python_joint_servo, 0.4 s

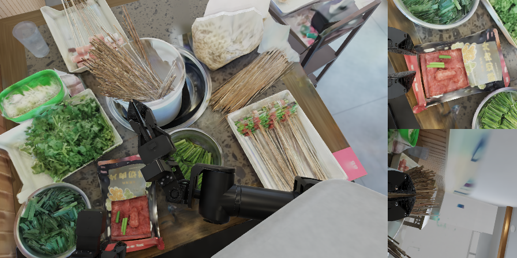R joints -26 -8 68 -88 -6 6 -53, 522 123 255, 97 21 15, 17 -95 26, 3. L joints 39 58 20 -147 107 68 60, 213 268 119, 31 -6 -95, -34 -94 -5, 26. Camera 162 66 875, 37 -11 -92, -28 -96 0
right.servo_j([-0.455, -0.136, 1.181, -1.542, -0.099, 0.102, -0.920])
right.gripper.move(0.003)
left.servo_j([0.685, 1.007, 0.344, -2.567, 1.869, 1.179, 1.043])
left.gripper.move(0.026)

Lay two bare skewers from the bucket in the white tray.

right.servo_j([-0.528, -0.306, 1.194, -2.025, -0.224, 0.479, -0.797])
right.gripper.move(0.000)
